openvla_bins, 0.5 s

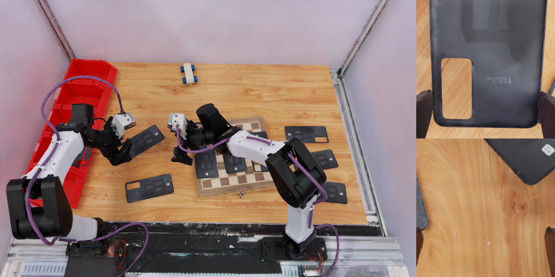R -110 28 1004, -89 15 43, 7 -89 46, 91. L -285 39 999, 54 9 83, 59 67 -45, 76. Camera 992, 1 -49 -87

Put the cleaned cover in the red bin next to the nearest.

102 160 116 130 107 111 255 120 123 118 123 110 85 172
